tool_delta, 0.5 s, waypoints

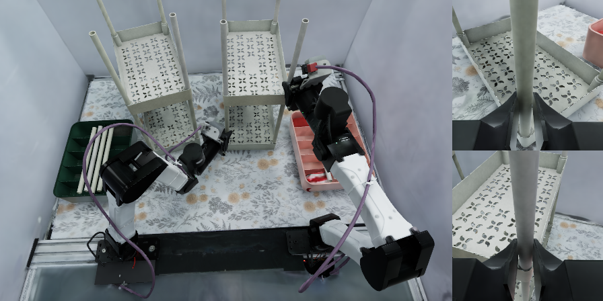R 159 576 539, -32 0 95, 95 0 32, 14. L -13 812 539, 56 -5 83, 83 0 -56, 15. Camera 929, -2 87 49, 100 2 0

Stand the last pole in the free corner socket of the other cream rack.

R496500502500501501520 L502499501500500500485
